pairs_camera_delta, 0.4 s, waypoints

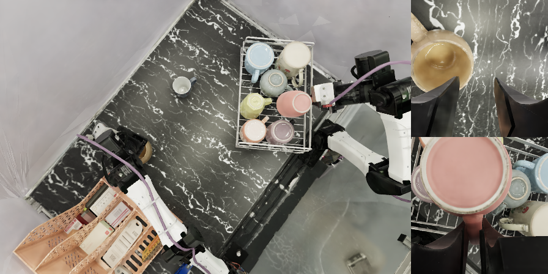R 318 -112 807, -73 5 68, -15 -98 -9, 12. L -237 14 917, -24 -39 89, 55 -81 -21, 39. Camera 1057, 0 -13 -99

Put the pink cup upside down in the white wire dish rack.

R: position x=-6 y=+5 z=+6 rotation rx=-3.6 ry=-2.8 rz=-0.8 grip=-12 | L: position x=+0 y=+3 z=+6 rotation rx=-0.9 ry=+0.9 rz=+0.1 grip=+1
